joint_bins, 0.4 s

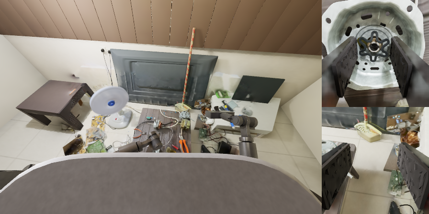R joints 112 -76 -85 -87 17 65 -7, 599 -419 260, 71 2 -70, 2 -100 -1, 43. L joints -98 -109 149 -58 1 79 -130, 346 53 32, -1 1 -100, 93 -36 -1, 32. Torso joints 137. Base. Camera 60 -4 998, 62 0 -78, 0 -100 0

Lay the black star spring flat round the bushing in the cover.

128 128 128 128 128 128 128 113 128 128 128 131 128 126 128 77 128 128 128 128
